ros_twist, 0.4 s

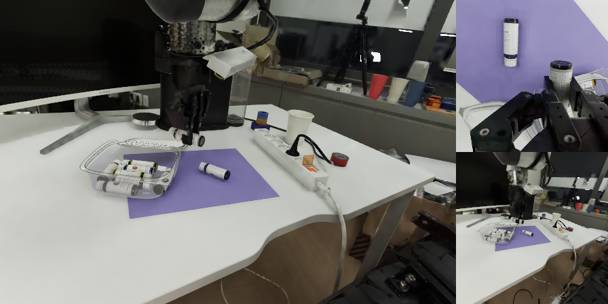R 503 69 122, 4 -9 -100, -60 80 -9, 22. Camera 52 267 326, 76 -50 -43, -49 -86 13

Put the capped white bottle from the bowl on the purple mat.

twist: {linear: {x: -0.057, y: -0.073, z: -0.091}, angular: {x: 0.10, y: 0.07, z: -0.01}}
gripper: {position: 0.000}
